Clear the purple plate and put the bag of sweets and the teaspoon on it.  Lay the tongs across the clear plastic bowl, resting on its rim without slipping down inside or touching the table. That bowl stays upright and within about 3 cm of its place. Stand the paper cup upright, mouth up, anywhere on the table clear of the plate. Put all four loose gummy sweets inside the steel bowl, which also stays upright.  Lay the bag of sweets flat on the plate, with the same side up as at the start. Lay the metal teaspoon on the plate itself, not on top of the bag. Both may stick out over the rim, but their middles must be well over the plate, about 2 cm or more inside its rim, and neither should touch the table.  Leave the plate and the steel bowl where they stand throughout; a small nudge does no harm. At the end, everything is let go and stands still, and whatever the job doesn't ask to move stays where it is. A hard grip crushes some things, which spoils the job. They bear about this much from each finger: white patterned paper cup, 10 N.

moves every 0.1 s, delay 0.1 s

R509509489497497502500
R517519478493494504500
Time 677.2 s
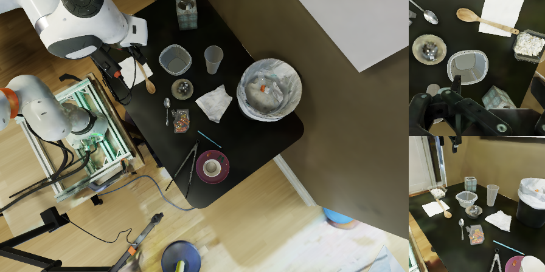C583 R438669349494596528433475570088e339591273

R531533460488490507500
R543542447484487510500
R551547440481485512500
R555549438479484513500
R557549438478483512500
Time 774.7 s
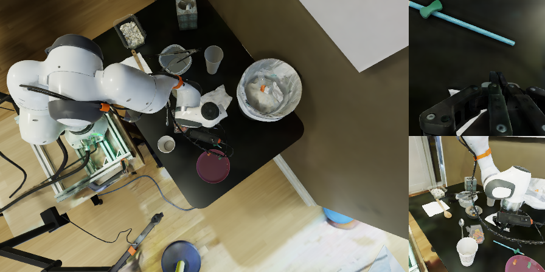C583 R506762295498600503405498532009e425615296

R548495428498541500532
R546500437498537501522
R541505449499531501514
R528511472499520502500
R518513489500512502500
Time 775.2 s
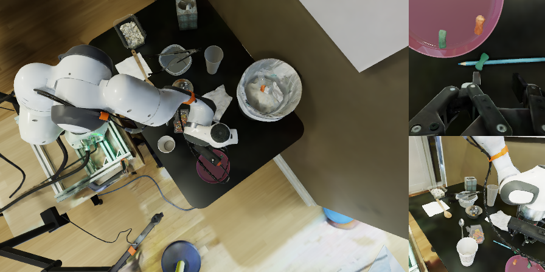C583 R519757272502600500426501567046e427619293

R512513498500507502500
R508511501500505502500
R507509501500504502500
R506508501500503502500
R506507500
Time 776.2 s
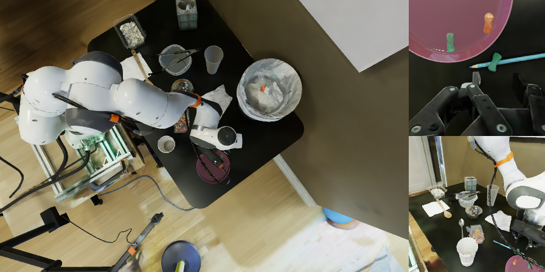C583 R523761270500600500432500573046e431624292

R499498499
R498498499
R498498499
R498498499
R498498499
R498498500
R498498500
R499498501
R499498501
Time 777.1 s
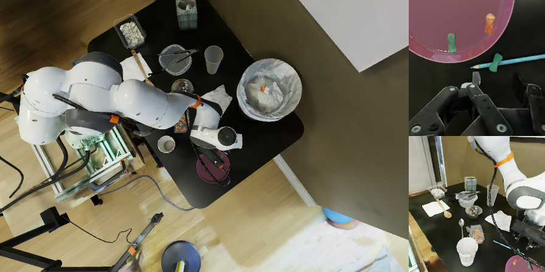C583 R523761270500600500431500573046e431624292

R498498501
R498499500
R498499500
R498500500
R498500500
R498500500
R496505501502505499484
R496510502504509498484
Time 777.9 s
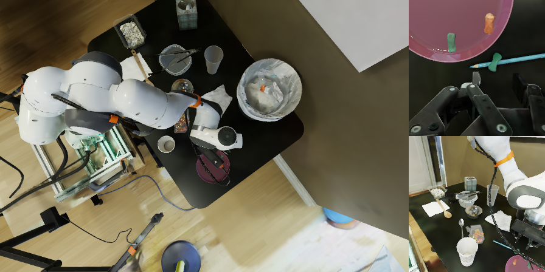C583 R523760270500600500432500573044e431624292

R495514502506513497487
R497517503507515495500
R500519503506515494500
R501520503506514494500
R503522502504510495500
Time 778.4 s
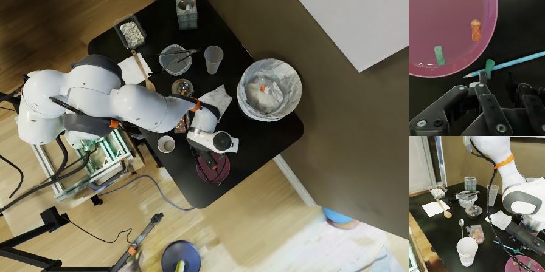C583 R519764271501600505441496581029e431624290

R505523501502506496500
R507519499501504496500
R509515499500503496500
R510511499500502496500
R510509499500502497500
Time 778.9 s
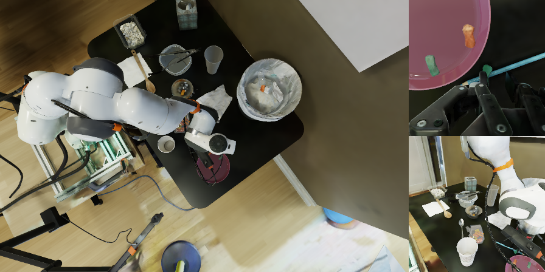C583 R518769271502600508447494585029e432626288

R510508499500502497500
R510508499500502497500
R509508499500501497500
R507507499
R506504500
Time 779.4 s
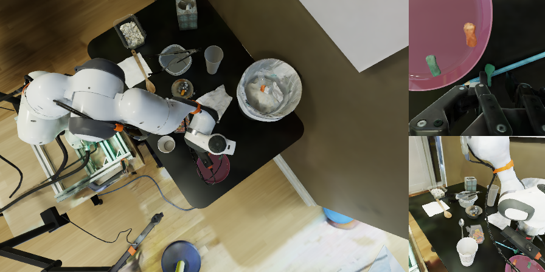C583 R519770271505600508449495586029e432627288

R504502500
R503499500
hold
hold
R498499499
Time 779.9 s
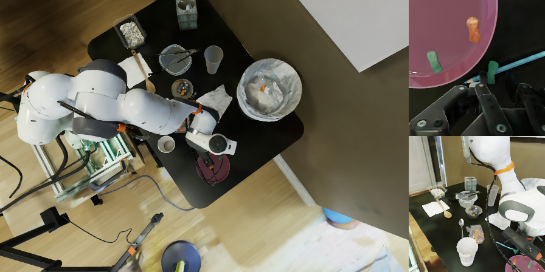C583 R521771271506599508448496586029e433628288

R498500499
R498500499
R498500499
R498500499
R498500500
R498500500
R498500501
R498500500
R498500500
R498500500
R498500500
R498499501
R498499501
R498502501
R499504501
R499507501
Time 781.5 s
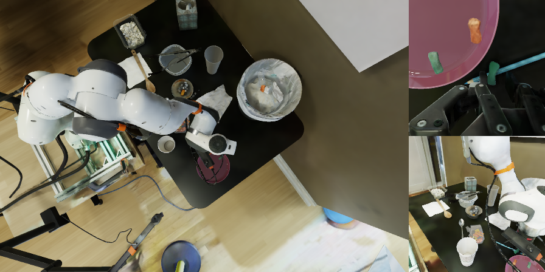C583 R520771271506600508448496585029e433628289

R500509501
R502510501
R503510501
R505507501
R507504501
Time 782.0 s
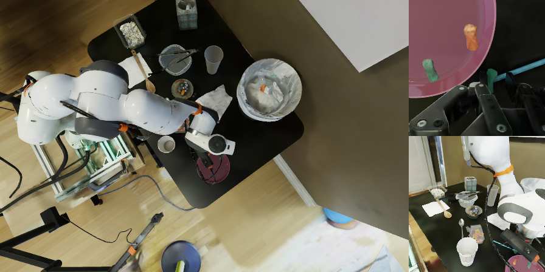C583 R519774271504600508448495585029e434629289

R508502501
R509501501
R508501500
R507502500
R504502500500500499471
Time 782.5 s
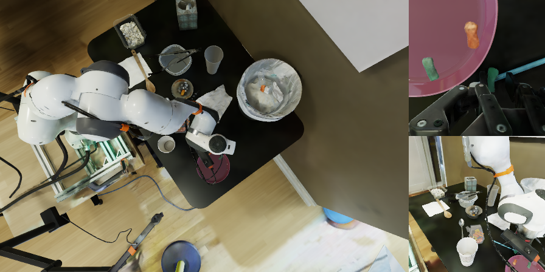C583 R520774271505600508448495585029e434630289

R502502500500500499471
R501501500500500500475
R500500500501500500485
R499500500501500500489
R499500500501500500489
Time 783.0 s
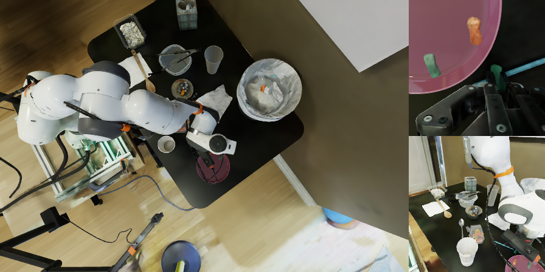C583 R521775272506600508448496585012e434631289

R499500500501500500489
hold
hold
hold
hold
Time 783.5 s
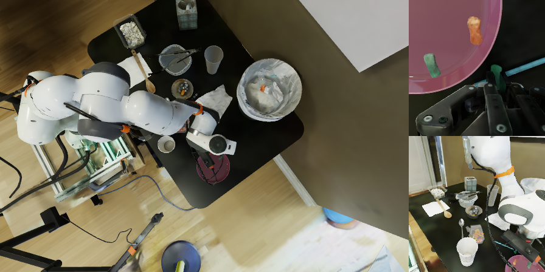C583 R521775272506599509448496585012e434631288

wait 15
R498497500
R498494500
R498491500
R498488500
R498488500
R498488500
R499489500
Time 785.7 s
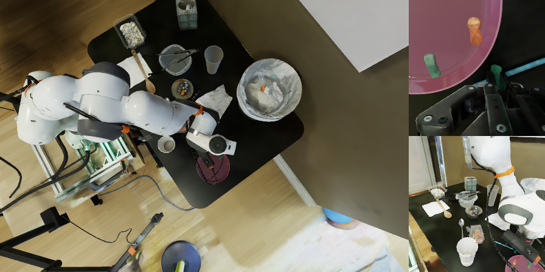C583 R521774271506599509448496585012e434630288

R499489500
R499490500
R498493500
R498496500
R498500499
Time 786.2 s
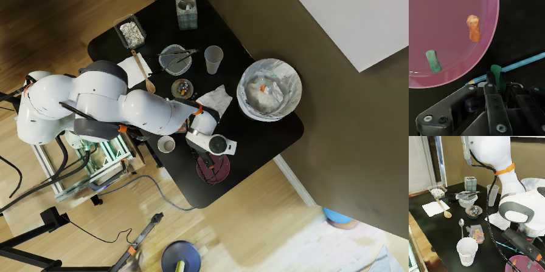C583 R521771272506599509448495585012e433629288

R499502499
R500502499
R501502500
R501502500
R502502500
R502502500
R501502500
R501502499
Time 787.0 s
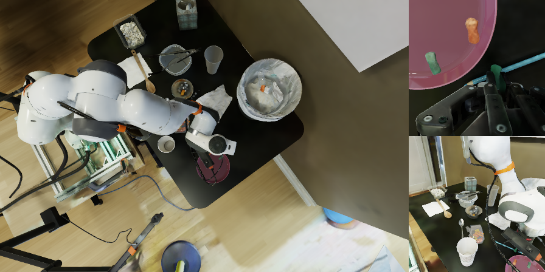C583 R520771272506599509448495585012e433628288

R501502499
R501502499
R501502499
R501502499
R502501499
R502501500
R502500500
R502500500
R502500500
R502500499
R502500499
R502500499
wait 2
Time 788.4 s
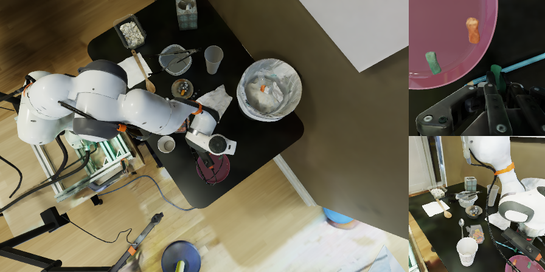C583 R520771272506599509448495585012e433628289

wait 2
R497479501
R494458503
R478453527499500501490
R460454553500499502490
R442465576500499503490
R431476587499498503490
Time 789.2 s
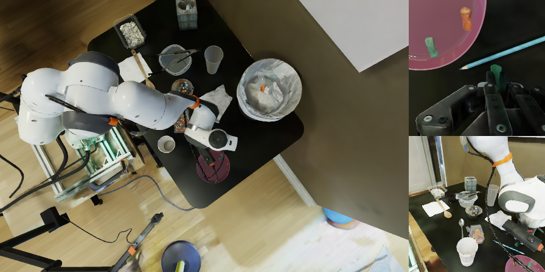C583 R519762278506599508446496584012e429622292

R428482586498498502490
R428485582
R430485577498499501490
R432484575
R434483574499499500490
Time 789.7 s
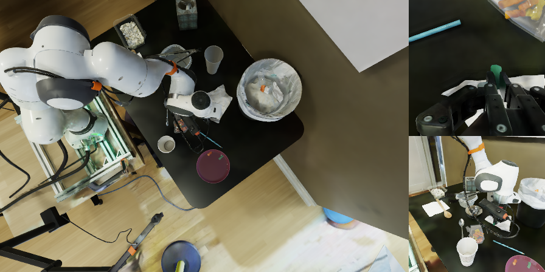C583 R499759313502600507442495582012e419610307

R435483574499499500490
R437486573499499500490
R439490571499499500490
R453511551
R466531531
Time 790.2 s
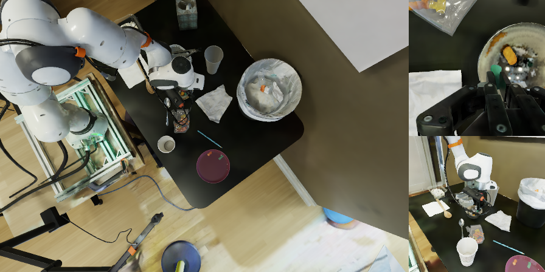C583 R479757343500600505439495579012e409605318

R480542509
R490548497
R496536494
R499521498
R502507502
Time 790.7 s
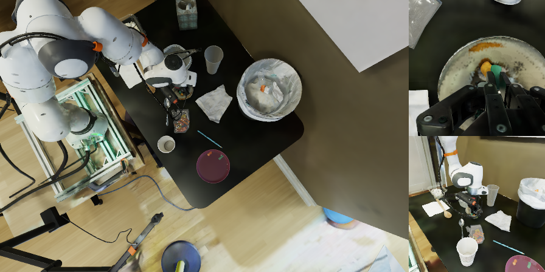C583 R472771347500600503439497579012e412611324

R502499504503501499490
R500496504503501499514
R498497503503501499514
R498497501502501500514
R497498499
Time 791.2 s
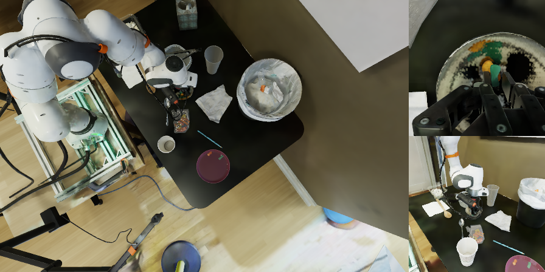C583 R473772348500600505440496580023e414613324

R497498498
R497498499
R497498499
R497497499
R497497499
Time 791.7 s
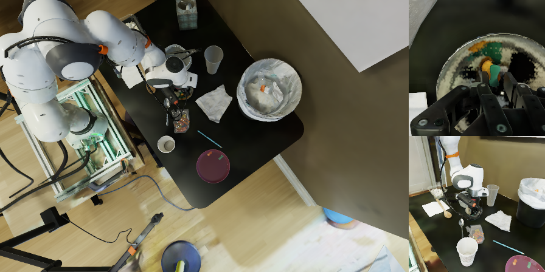C583 R473772348500600505440496580026e414613324

R498498499
R499498500
hold
hold
hold
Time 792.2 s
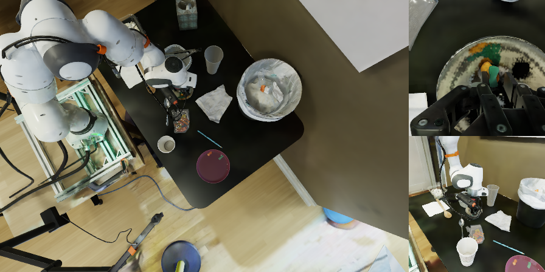C583 R472771348500600506440496580026e413611323

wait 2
R500480500
R500459500
R510448482499499500517
R518443463499498501517
R529460439498497501514
R536479422497497501500
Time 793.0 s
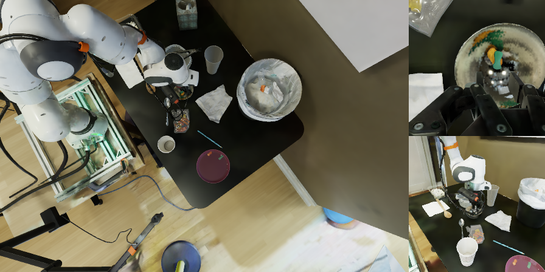C583 R477759344503600507440496580041e408605319

R541497413497496502500
R544507412496496502500
R548511416497495502500
R552513419497495502500
R554515420497495502500
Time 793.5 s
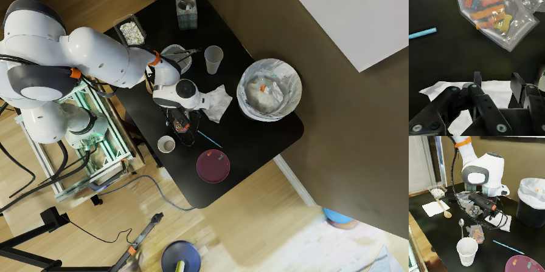C583 R491754313505600505438499578043e411604307

R556516420496495502500
R557517419496494502500
R557518419497494503500
R557518418497494503500
R557518416497495503500
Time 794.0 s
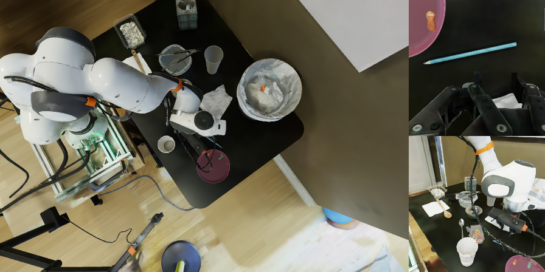C583 R509756284506600503434501575043e421612297

R553518423497495502500
R549518430497496502500
R538517448497496503500
R530516463497496503500
R520514478497497503500
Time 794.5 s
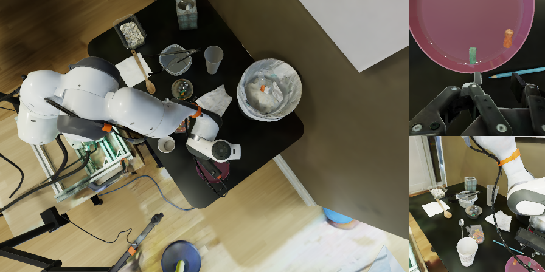C583 R524758258507600502432503573043e430623287

R513512488498498503500
R507510492498498504500
R504508493498498504500
R503507493498498503500
R502507492498499503500
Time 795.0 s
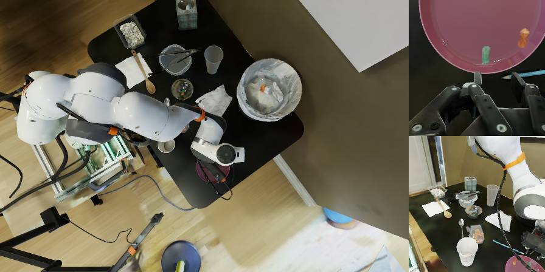C583 R528759256507600502431503572043e432627286

R502507493498499503500
R502505494
R502503496
R502501498
hold
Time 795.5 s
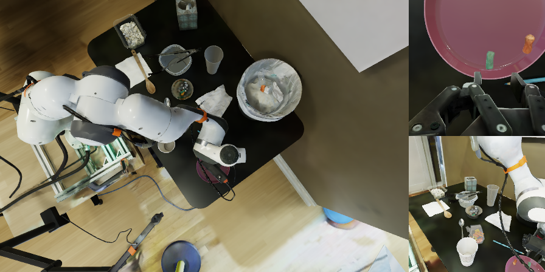C583 R528761254504600500429502570043e433629285

R500498501
R499498502
R498498502
R498499502
R498499502
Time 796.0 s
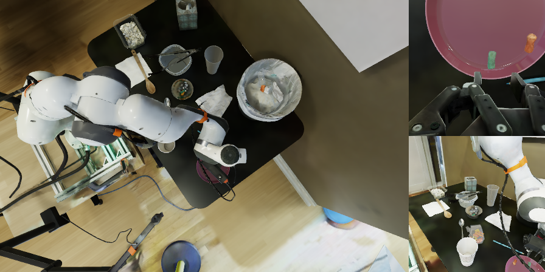C583 R529761254504600500430503571043e434630285

R498499502
R498499502
R498499502
R498499502
R498499502
R498499501
R498499501
R498499501
R498499500
R499498500
R499498500
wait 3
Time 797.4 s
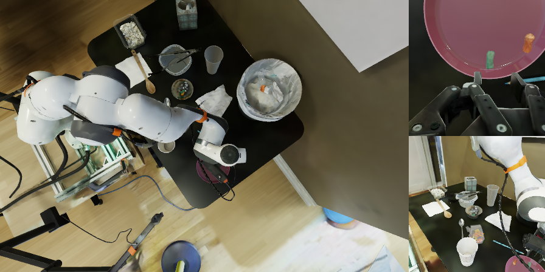C583 R528761254504600500430502571043e433629285

hold
hold
hold
R498514497500500501489
R495527495500500503489
R496536494500500503492
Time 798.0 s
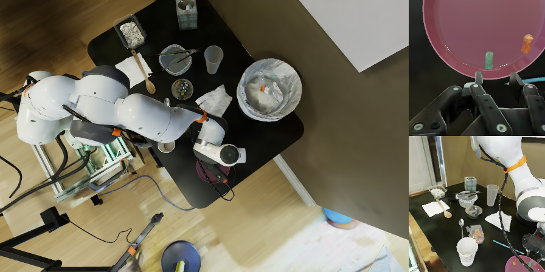C583 R527762254503600500430502571036e434630285

R498542494500500503500
R503538494
R509532494500500501500
R514522494
R515515494
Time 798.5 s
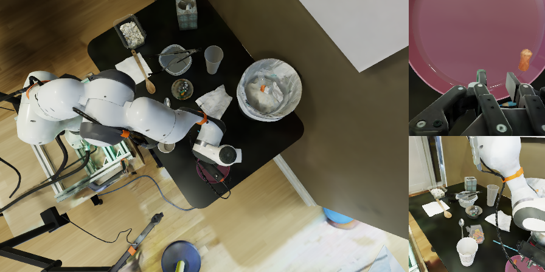C583 R523772254498600500430498571031e436635285

R514511494
R512510495
R511509495
R510509496
R510508496
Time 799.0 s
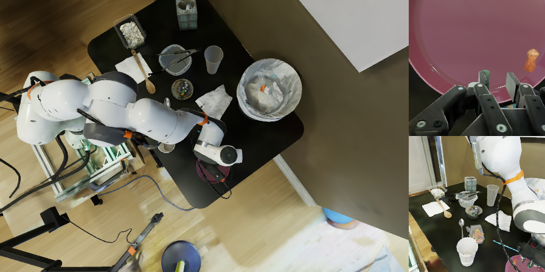C583 R524774254498600500430499571031e437637285

R510508496
R510508496
R509508497
R507506498
R504503500
R502501501500500500469
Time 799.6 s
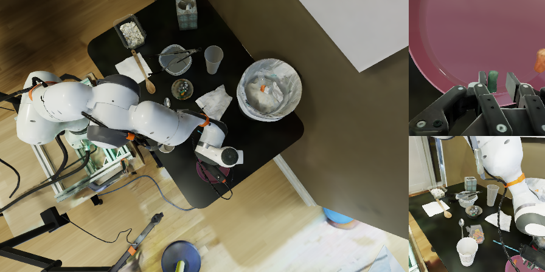C583 R526775252499600500430499571031e438639284

R499501502500500500469
R498501502500500501473
R496501502500500501483
R496501502500500501491
R496501502500500501491
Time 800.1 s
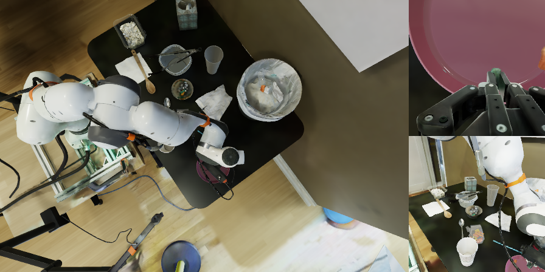C583 R528775252500600500430500571010e438640284

R496501502500500501491
R496501502
R496501502
R496501502
R496501502
R496501502
R496501502
R496501502
R496501502
R496501502
R496501502
R496501502
R496501502
R495482503
R495462505
R483455526
R471450546
R457457564499499500491
R447465574
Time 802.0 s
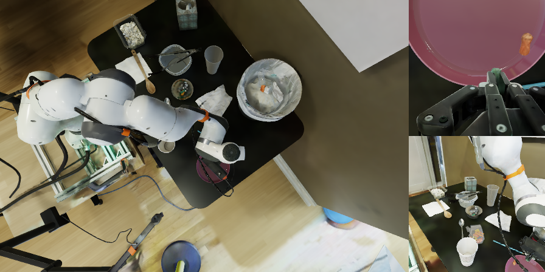C583 R525768260498600502430497571010e435633287

R443472576498498498491
R442477573497498497491
R442478570498498497491
R444477568498498496491
R446476567498498496491
